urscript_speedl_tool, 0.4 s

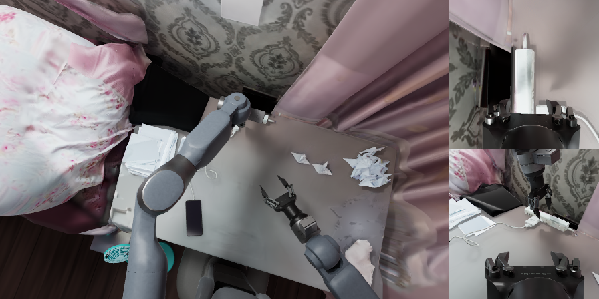R 175 877 28, -42 53 74, 87 0 49, 76. L 94 965 324, 18 95 25, -27 29 -92, 66. Camera 1021, 0 99 17, 100 0 0

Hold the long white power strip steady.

speedl(in_tool([0.000, 0.000, 0.000, 0.00, 0.00, 0.00]), a=5) # right
rq_move(71) # right
speedl(in_tool([-0.005, -0.005, 0.046, -0.01, 0.00, 0.00]), a=5) # left
rq_move(121) # left
